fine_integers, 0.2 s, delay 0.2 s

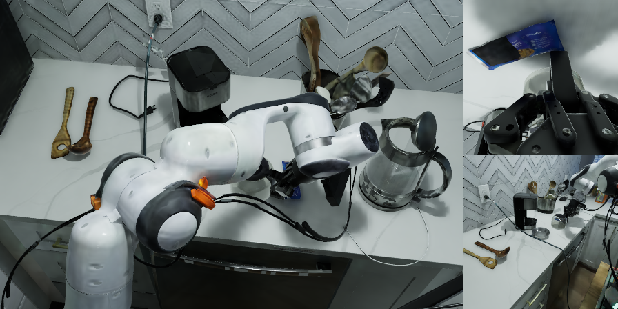R 523 -293 63, 14 51 -85, -97 26 0, 28. Camera -186 -279 1090, 61 10 -79, 16 -99 0
52280,-29269,6347,-16182,21128,4667,2789

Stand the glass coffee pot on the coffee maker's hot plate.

52075,-29036,6413,-16238,21089,4652,26
